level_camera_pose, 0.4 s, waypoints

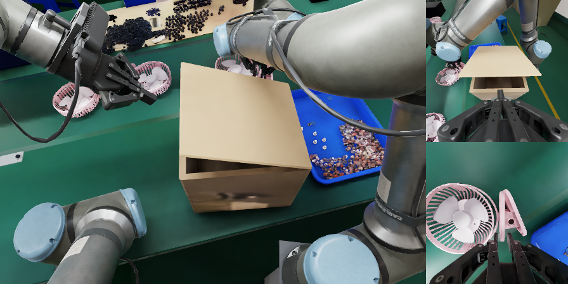R 114 682 687, 0 100 1, 93 0 -38, 24. L -155 390 348, 65 76 3, 5 0 -100, 0. Camera 761, -6 85 52, 100 7 0
R529670422500600501593500462024 L461597337565576503505500400000

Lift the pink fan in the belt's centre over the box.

R529674422500600500593500463013 L461598337
